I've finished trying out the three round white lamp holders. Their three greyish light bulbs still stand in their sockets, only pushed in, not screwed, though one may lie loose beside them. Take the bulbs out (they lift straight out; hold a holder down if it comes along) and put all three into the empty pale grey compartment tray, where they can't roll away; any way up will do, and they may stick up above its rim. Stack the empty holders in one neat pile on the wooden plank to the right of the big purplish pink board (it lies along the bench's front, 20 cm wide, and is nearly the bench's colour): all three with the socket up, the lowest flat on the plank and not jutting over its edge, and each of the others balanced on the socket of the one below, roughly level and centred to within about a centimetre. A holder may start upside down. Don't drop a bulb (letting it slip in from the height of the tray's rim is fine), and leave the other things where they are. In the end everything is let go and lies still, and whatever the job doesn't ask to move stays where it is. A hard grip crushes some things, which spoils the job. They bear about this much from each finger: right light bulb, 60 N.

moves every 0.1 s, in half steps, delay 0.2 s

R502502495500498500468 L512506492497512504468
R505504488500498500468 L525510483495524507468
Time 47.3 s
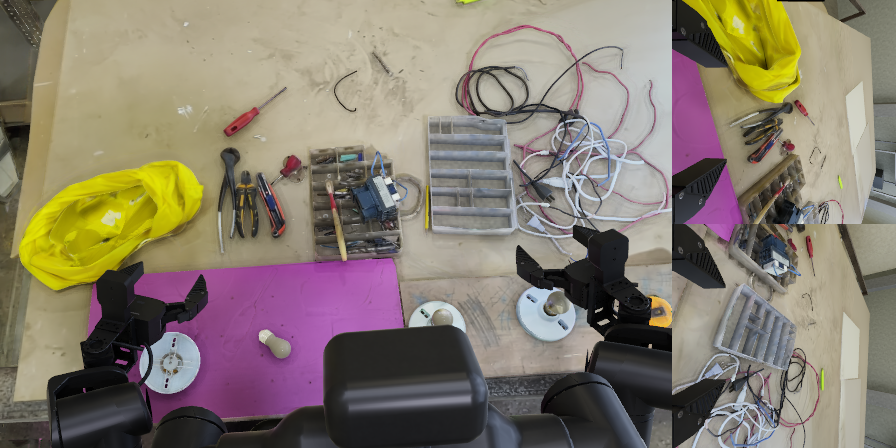C567 R591755354471558576594501535108e595742229 L425759340518559579598500478108e431742213

R509508482497498499473 L531518477494530510472
R508510480497496499486e520480474 L534520474492534511485
R511508478497494499500e526474468 L537522472490534512500
R518512473496494497500 L535520473493534513500
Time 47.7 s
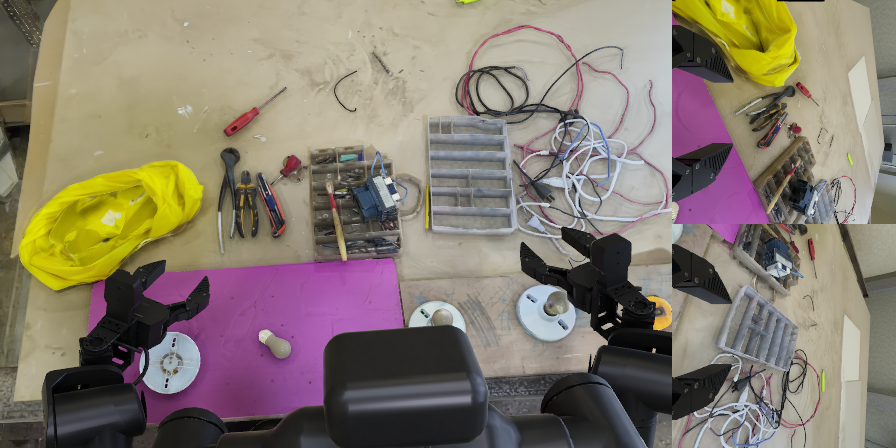C567 R591755352469558575593501537077e595741226 L431761337528562573592504461078e424737210

R517510471496494497500 L537520472492536511500
R515510472497494499500 L534522471490536512500
R515506472497496499500 L535520473492536511500
R515506472497496499500e525464465 L537522472492534511500
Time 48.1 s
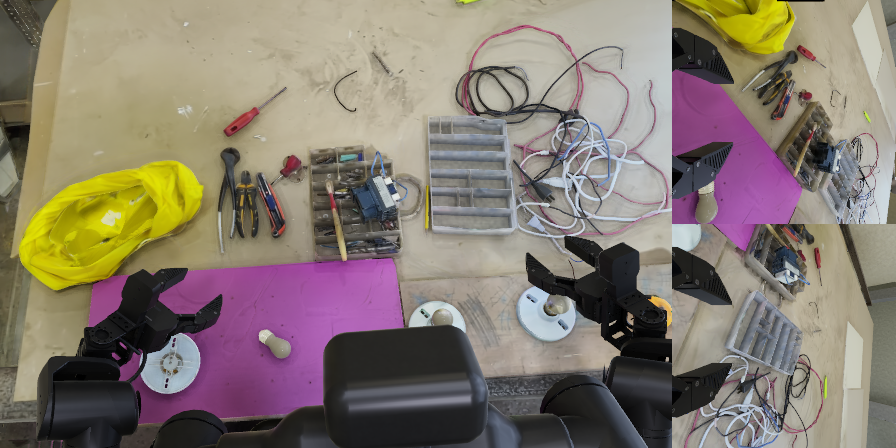C567 R593756347466559573591500542076e599736220 L438764331540568561578509439076e413729210

R513502473497494499500e530460466 L537522472492534511500
R520504469495494496500 L539520471492536511500
R516502469496494497500 L535520473492536511500
R515500472497494499500 L535520473492536511500
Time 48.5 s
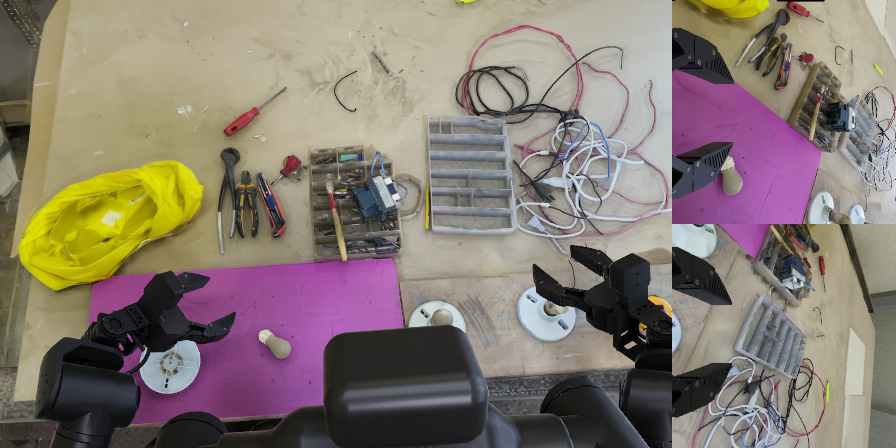C567 R596757342464560571589500545076e602730214 L446768326548575546559511420076e404723214

R515504472497494499500e517464471 L536518474493536513500
R515508472497496499500e520458469 L537516476493536513500
R517514471496496497500 L536516474492536511500
R516516474496494497500 L535516475494536510500
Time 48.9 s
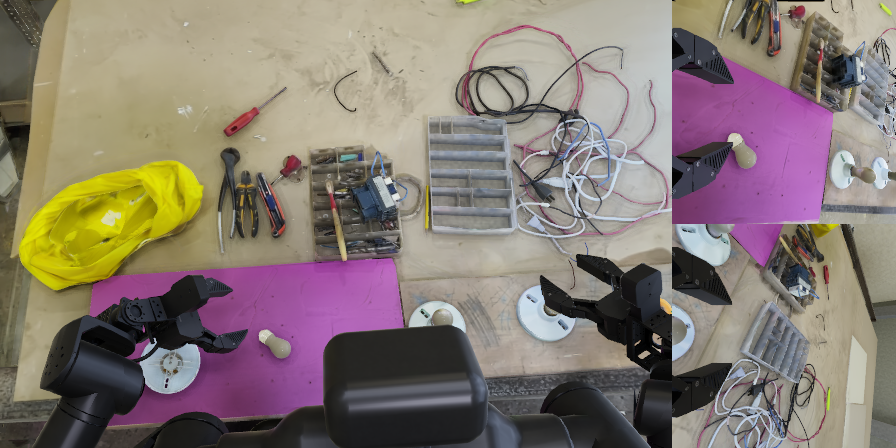C567 R597756337460561568587500550076e604725209 L454771320551581528535510407076e395716223

R514518475496494497500 L536516474494536510500
R514520475 L536516474492536511500
R508514485e514470484 L522508486497520506500
R506514486498498501500e520466487 L517506489498518505500
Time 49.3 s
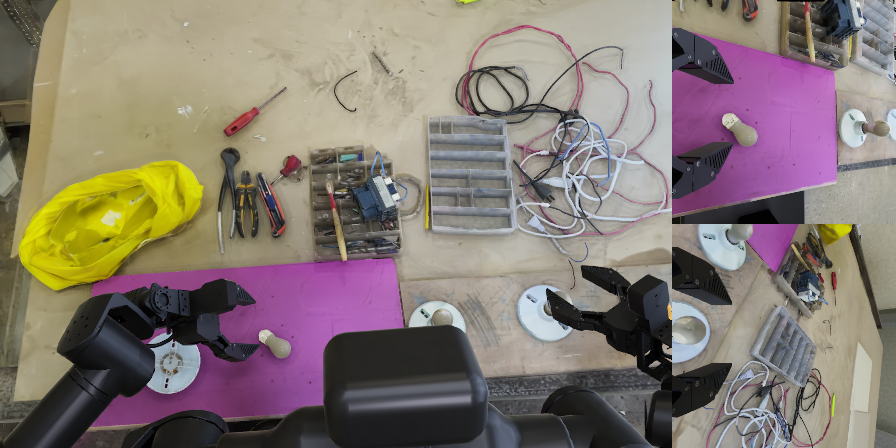C567 R600759332459563566585500553076e606720205 L461775315550586511510507401076e387709235

R507514483497494499500 L521510485497522506500e492488549
R510516484 L520510487496522509500
R505508493 L512504494498512505500
R503508492e515478494 L514502497499510503500
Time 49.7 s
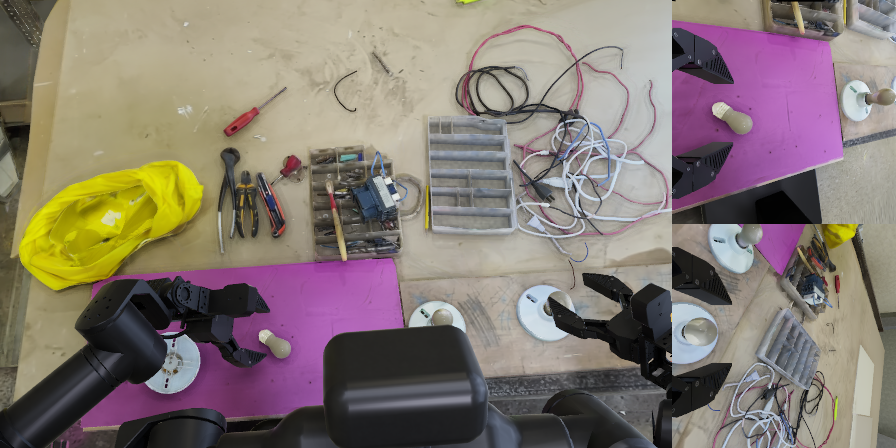C567 R601761329457563565584500555076e607715202 L465777311547588501494504400076e385706245

R503508492497498499500e517474494 L512504494499512503500
R505512488 L515504494498510501500
R504506491 L511504494499510503500
R504506491 L511504494499510503500
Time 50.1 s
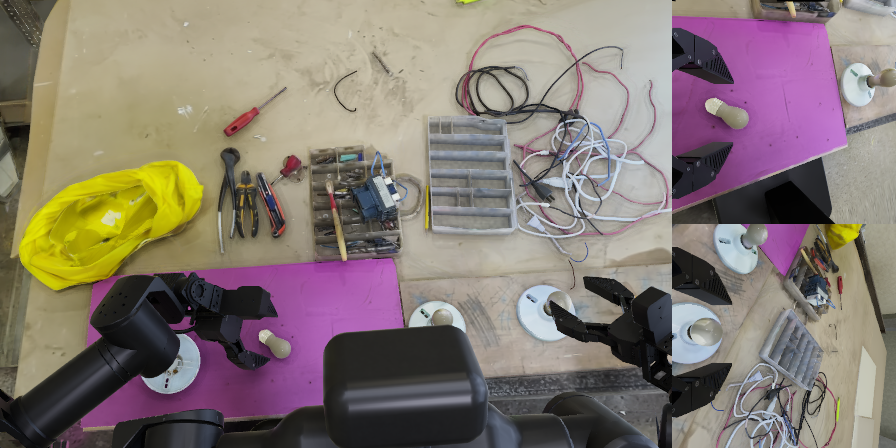C567 R602762328457564564583500556076e609712201 L468778310544590495485502401076e386709249

R505508493e512480496 L512502496499510503500
R503508494498498501500e516478496 L510502497498508501500
R501506493 L506500499
R501502497
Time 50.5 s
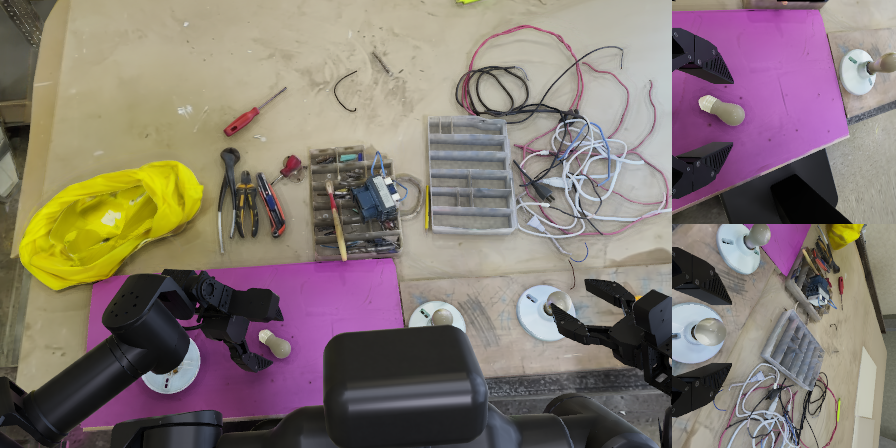C567 R602763327457564564583500556076e610710201 L470778308542591491479501402076e388712251

hold
hold
R497516504500500500492 L506516499500500500492
R494530510500500500492 L512530496500500500492
R490538512500500500494 L515540490500500500493
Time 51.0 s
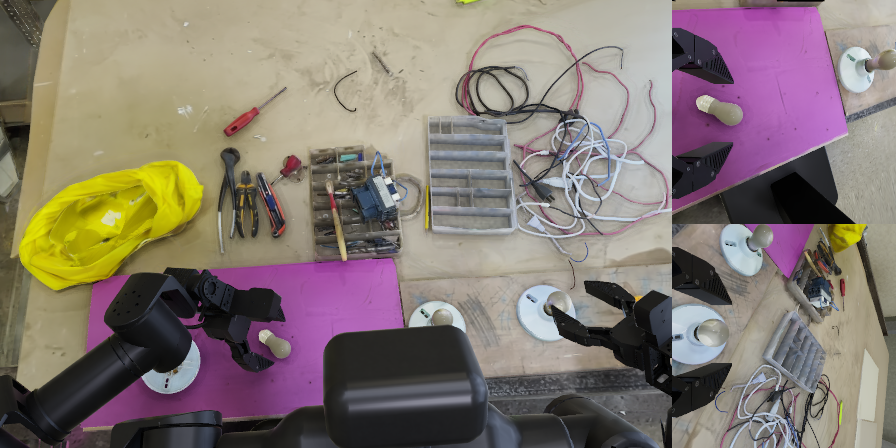C567 R602764327456564563582501557075e611709201 L470779308542591491478500403076e388713252

R490540512 L512542494
R495534507 L509538491
R497528504e510498506 L503530494
R499516503500500500460e508494503 L501516497498500501460
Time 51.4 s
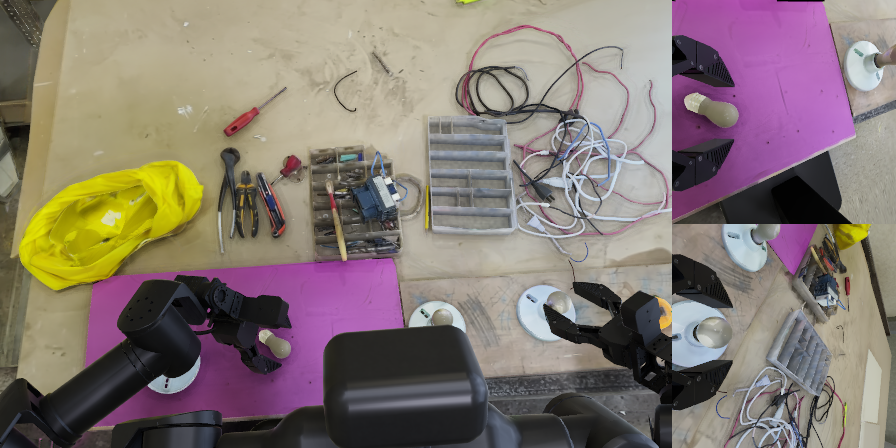C567 R601771329456564563582500557069e612711203 L472786308541591492478501403069e390717252

R498508496500500500460 L501506497498500501460
R499502498500500500460 L500502500500500500460
R502502499500500500460 L498500501500500500460
R502502499500500500460 L498500501500500500462
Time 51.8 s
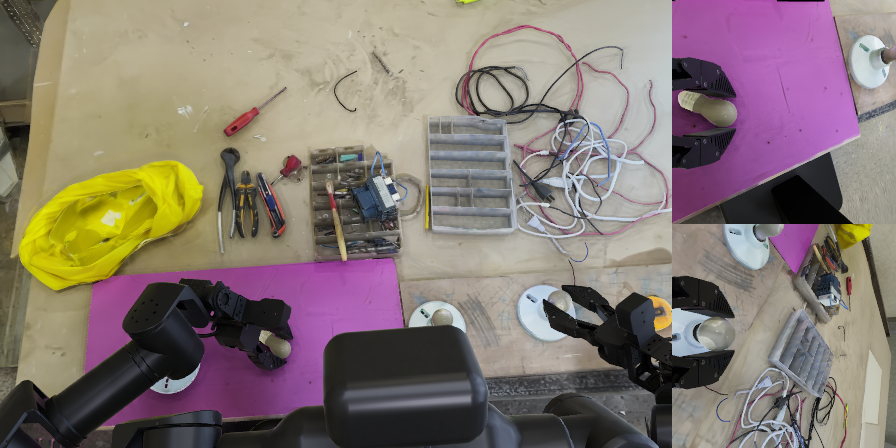C567 R601774329456564563582500557043e613711203 L473789307541591491477500403040e391719252

R502502499499500498460 L498500501500500500463
L500502500500500500463
R500490500 L500482500
R502476499 L498462501
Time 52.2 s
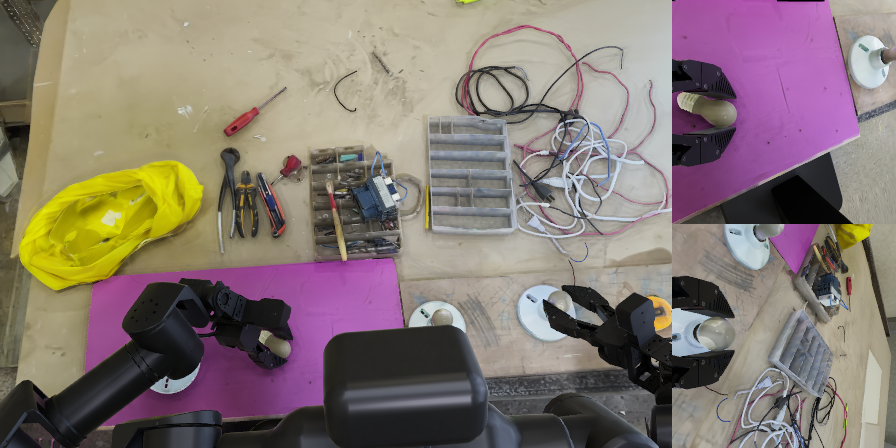C567 R601774329456564563582500557043e613711203 L473789307541591491477500403038e391718252

R498456501 L501428502
R496444502 L502408504
R496434502 L503402505
R499430503 L503406505
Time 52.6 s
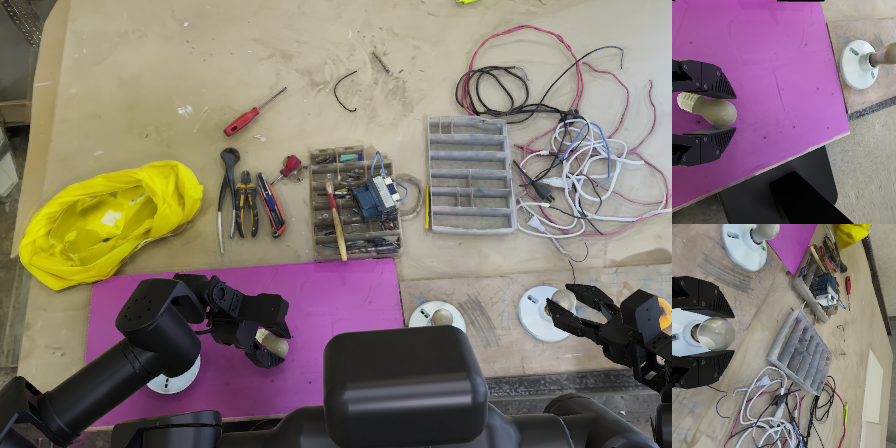C567 R601769329457565563582500557043e613709203 L472780306541591489478499403038e390716252

R499454503 L501444506
R499482503 L501482506
R496496500
R496496500
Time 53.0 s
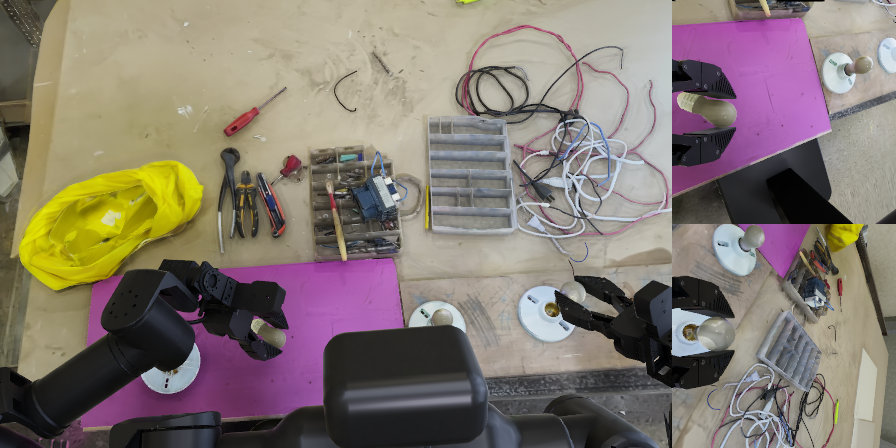C567 R601759329457565563582500557043e614708202 L472766307541591491477500403038e388712255

R496496500
R496496500
R496496500
hold
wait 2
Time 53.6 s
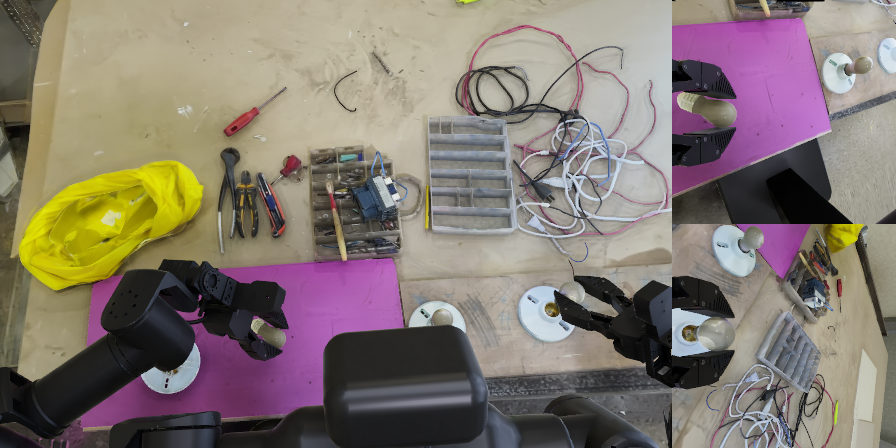C567 R601759329457565563582500557043e614708202 L473766307541591491477500403038e388712255

hold
R490502519
R479504538
R467502553
R463502560
R460502561
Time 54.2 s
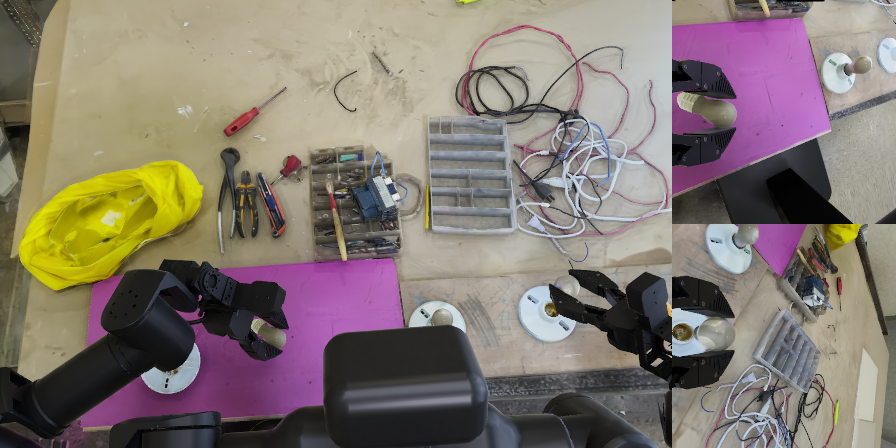C567 R599760333457565563583500556043e617710206 L473766307541591491477500403038e388712255

R461502563
R464502561
R464502561
R464504561
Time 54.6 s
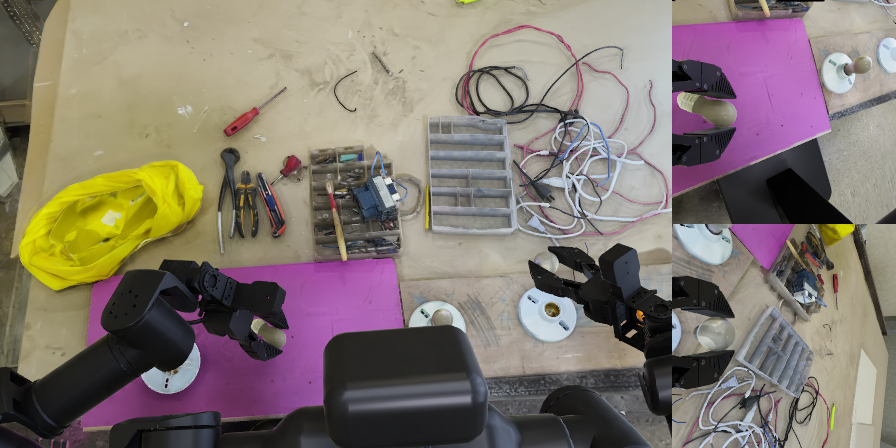C567 R591760345457565563582500557043e623717219 L473766307541591491477500403038e388712255

R465504563
R465502563
R465502563
R465502563
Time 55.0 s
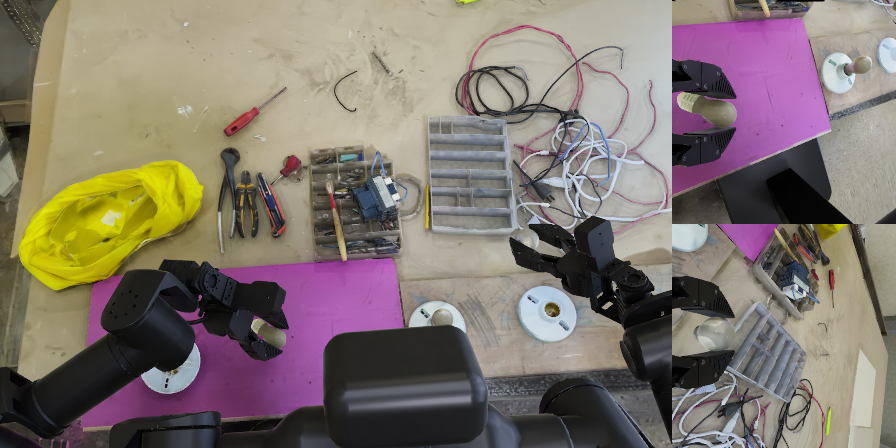C567 R584762357457565563582500557043e626723233 L473766307541591491477500403038e388712255

R465504563
R464502561e487526574
R466502560e483526572
R466502565
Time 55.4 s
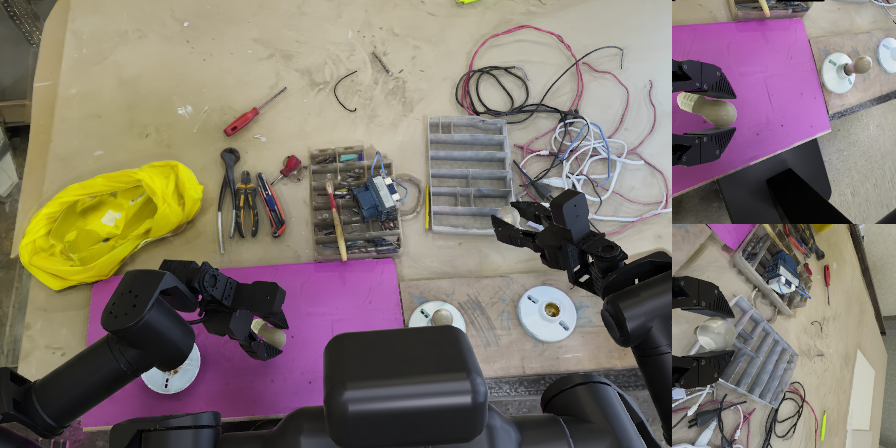C567 R578763367457565563582500557043e627727247 L473766307541591491477500403038e388712255

R466504565
R467502562
R467502562
R467504562
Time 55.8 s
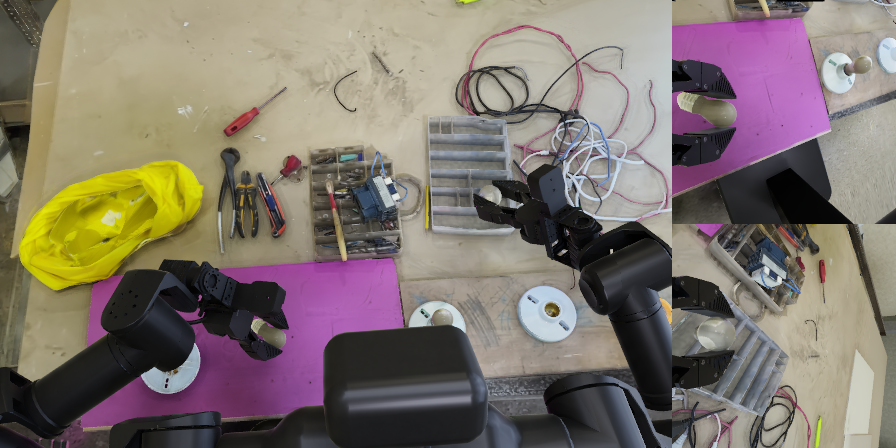C567 R570764381456565563582500557043e623731263 L473766307541591491477500403038e388712255

R467504562
R467504562
R467506562
R474526550
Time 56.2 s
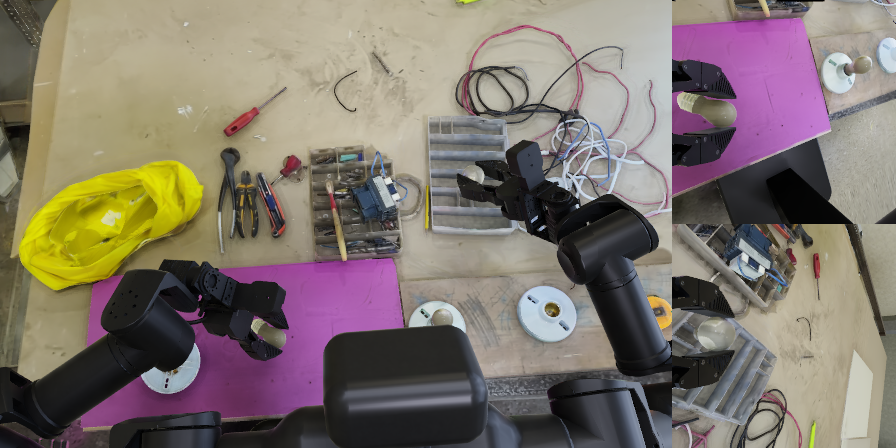C567 R563765392456565563582500557043e618733275 L473766307541591491477500403038e388712255

R481544537
R490564516
R497566506
R500556500
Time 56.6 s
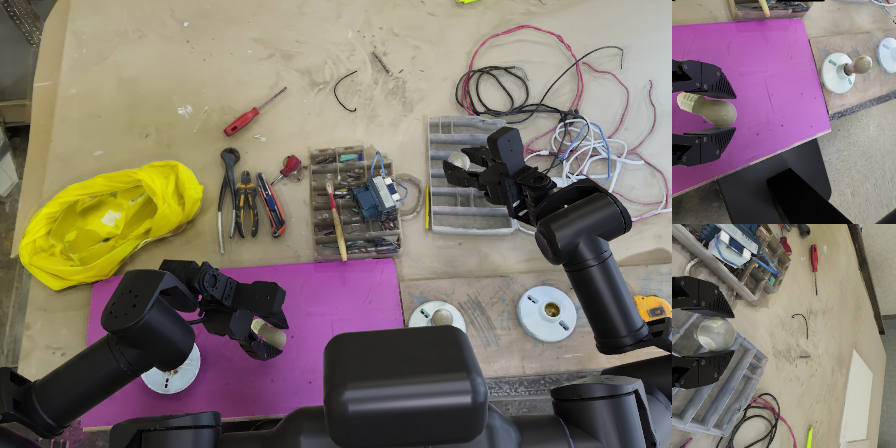C567 R558771401456564563582500557043e613734282 L473766307541591491477500403038e388712255

R501544497
R502522499498502501516
R504512498498502501516
R503504501500500500513
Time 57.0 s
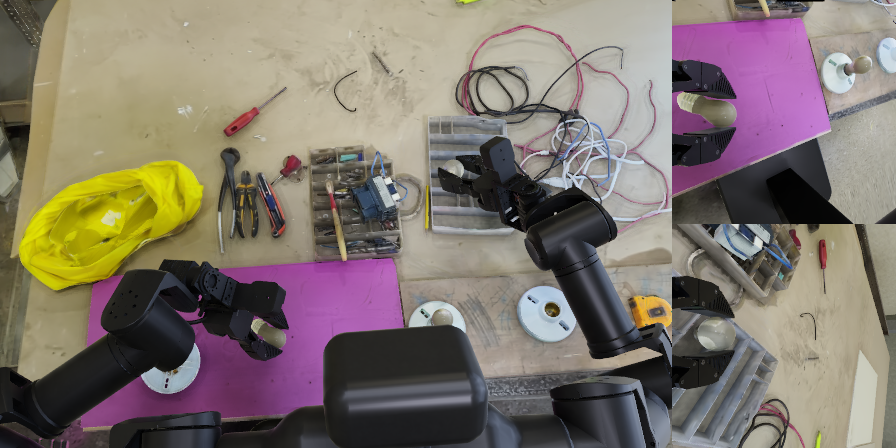C567 R557780402456564563582500557043e612735281 L473766307541591491477500403038e388712255

R504504500499500498506
R507482496499500498512 L519500515500496496490
R509458495499500498511 L537500528500492491490
R508434498502500499508 L551500537501490488490
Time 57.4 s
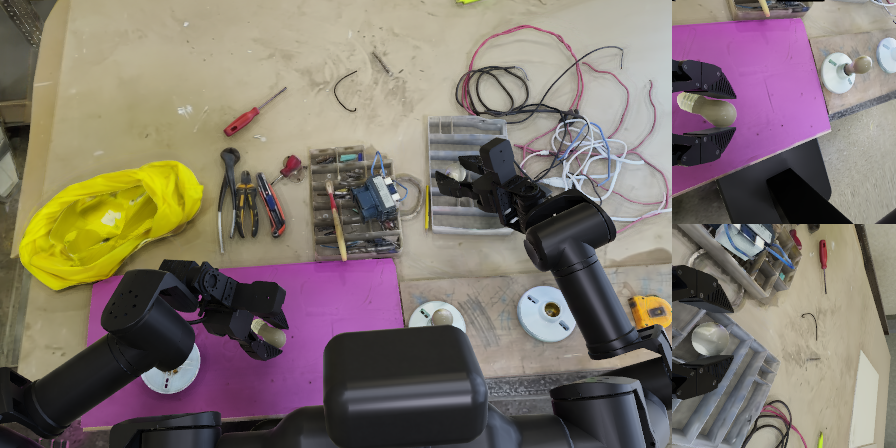C567 R557780401456564563582501557058e612735281 L473766308542590491478501403038e389713255

R509428495e503496505 L555502541503488487490
R507428487503498501509e507496501 L558502542503488487490
R501430479503496501509 L558502542500488487490
R500440464503492501507 L558500542500488487490
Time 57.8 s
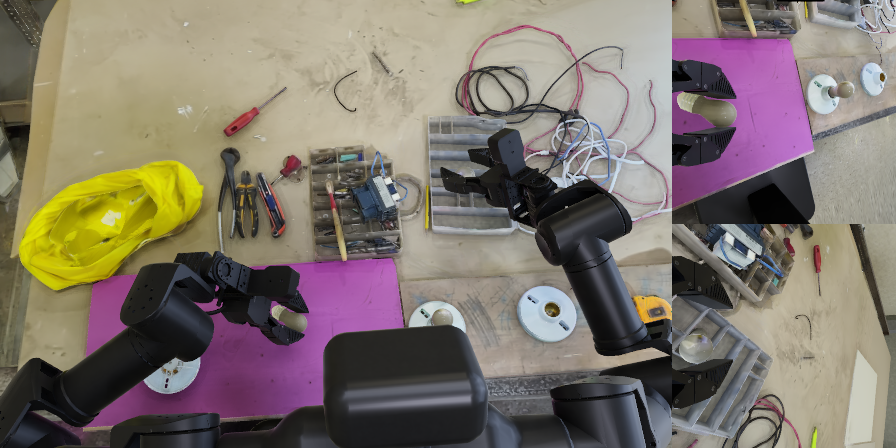C567 R558769399456565562582501557068e614734281 L483766315549587496485504401038e395722260

R498446456503488501500 L558502542503488487490
R499454451502486499500 L558502542503488487490
R499454451502486499500 L557502540500488487490
R498456449503486501500 L556502543500488487490
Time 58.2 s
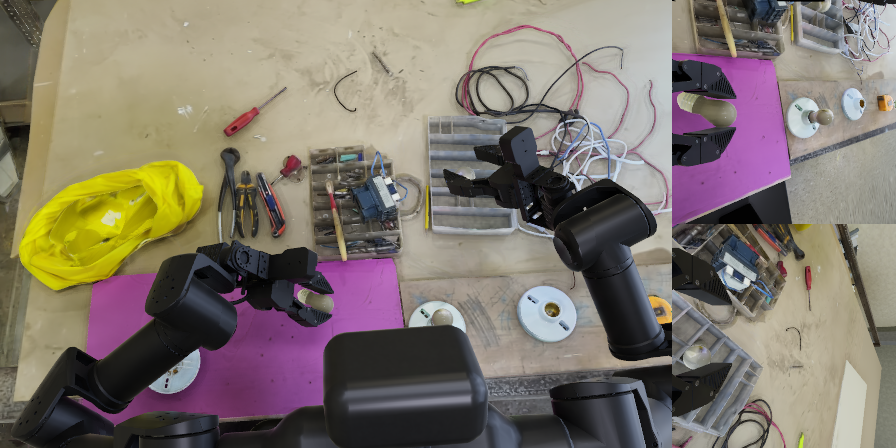C567 R557757392451563560578501563075e617732279 L495766324558582502494506400038e403730265

R498456449503486501500 L556502543501488488490
R498462445500486500500 L558502542501488488490
R497466441500486500500 L559502539503488487490
R496472439503484501500 L557504540500488487490
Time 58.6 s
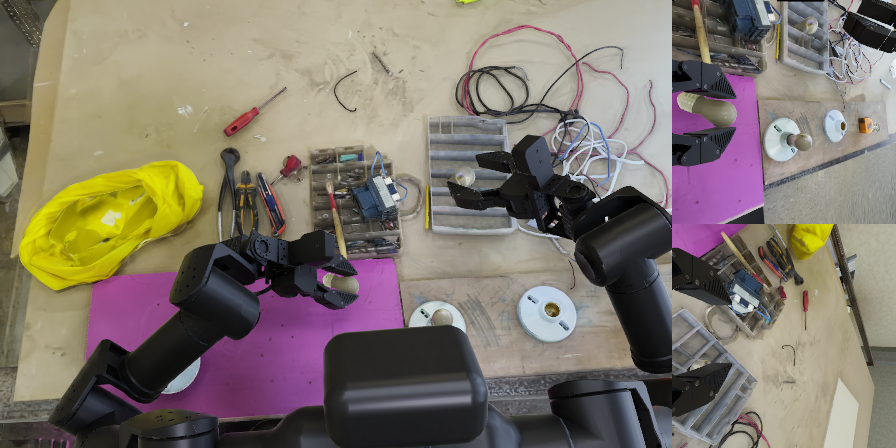C567 R556748381444562555570501571075e623728275 L507766333565576508504507400038e413737270

R496478437503482501500 L557504540500488487490
R496488432500482500500 L557504540500488487490
R496492432500482500500 L557504540501488488490
R495500430501482502500 L557506540501488488490
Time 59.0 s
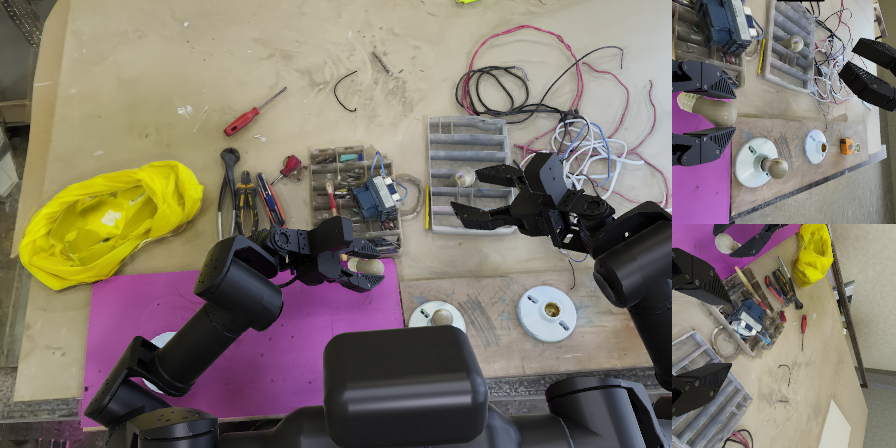C567 R554742368436561548561501579075e628725267 L519765342571569515513508401038e423743272

R497506429501484502500 L558504538500488487490
R497514429500484500500 L558504538500488487490
R494518431500482500500 L556506539500488487490
R495526433500482500500 L557506540500488487490
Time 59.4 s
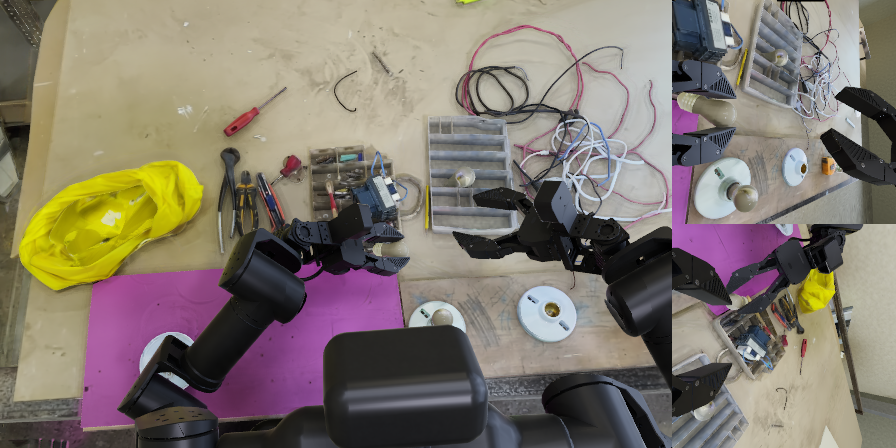C567 R553741354430559540550501587075e632722255 L531765351575562523523508403038e434747274

R495530433500484500500 L557506540500488487490
R496538435498484501500 L556506539501488488490
R495542437499484503500 L554506540501488488490e535498516
R497548441499486503500 L556506539500490487490e528494519
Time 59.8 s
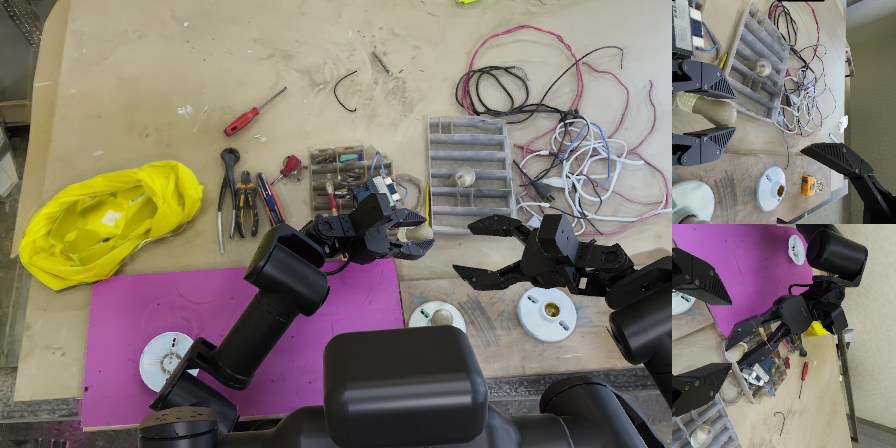C567 R551745341425558531538500593075e632719242 L543765360578554531532507406038e445749275

R497552443496488502500 L555506541501490488490
R496550448496490502500 L555504537501490488490
R498542456498490501500 L546504528500492491490
R498536465498492501500 L533504525499492494490e506488524
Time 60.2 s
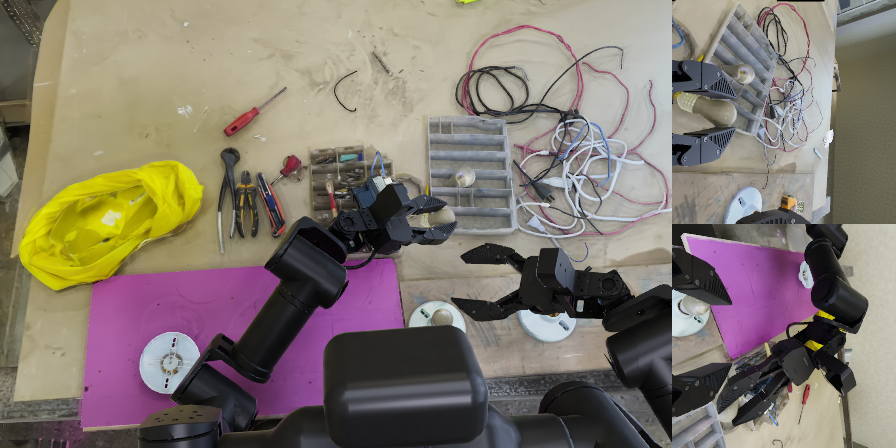C567 R550753330421557523528500596075e631716232 L554766369580546538540505409038e453748278

R502522481 L519502515500496496490e483488529
R501518484497498499500 L513504511502498499490
R500518482500496500500 L517504511501496497490
R500518482498496501500 L521502510
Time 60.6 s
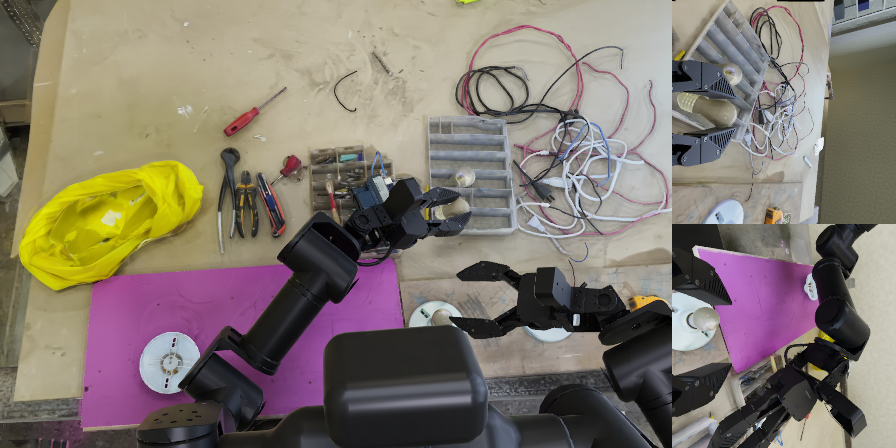C567 R549758324419556519523500597075e630715227 L560766373580542542545503411038e455747281

R500518487497496499500 L516504510498498496490e490488523
R499514489 L514502509e481486528
R501512488 L509506509503500501490
R501512488500498500500 L512502505502498499490
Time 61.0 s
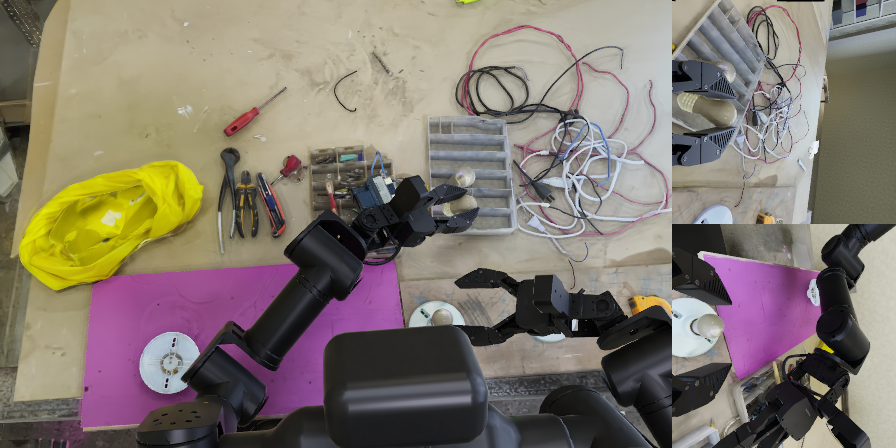C567 R549761321419556517520500598075e630714226 L564766375581540543547501412038e456746283

R501512488 L512504505
R500512491498498501500 L511502503499498498490e488488520
R500508496 L505502502e482488518
R502504499 L500504500
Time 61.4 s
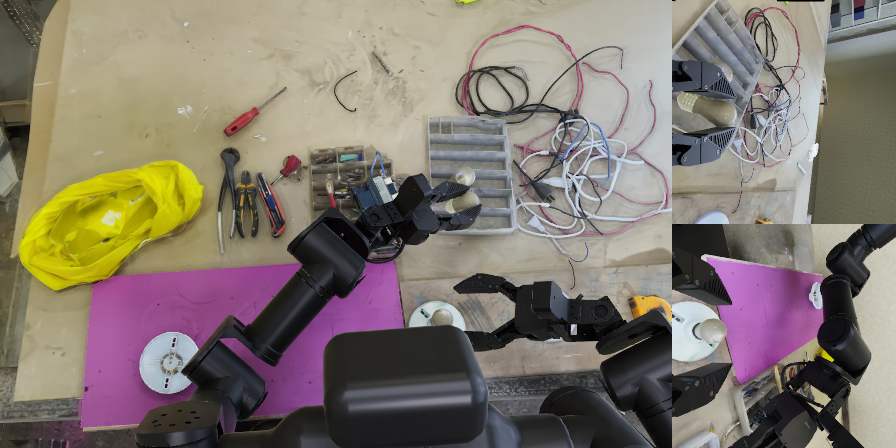C567 R548763319419556516519500598075e629714225 L566766377580539545548501412038e456745285

L504504498
hold
hold
hold
